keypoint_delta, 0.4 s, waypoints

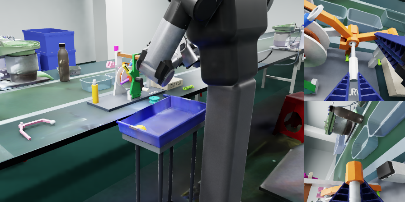R -37 323 1524, -95 21 23, 27 91 31, 14. L -10 341 1431, -58 46 68, 64 -26 72, 15. Camera 473, 0 33 94, 100 -1 0

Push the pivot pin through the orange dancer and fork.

R501499500503513505495488497 L496501503491505489510497510
